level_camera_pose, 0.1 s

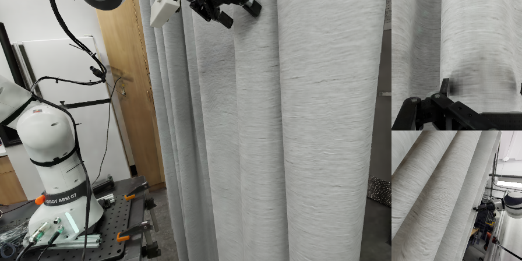R 117 -80 474, 75 58 33, -41 1 91, 88. Camera 469, -5 31 95, 99 15 0
R529480369575558533459501591088

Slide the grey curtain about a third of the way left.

R526480373575558533459500591087
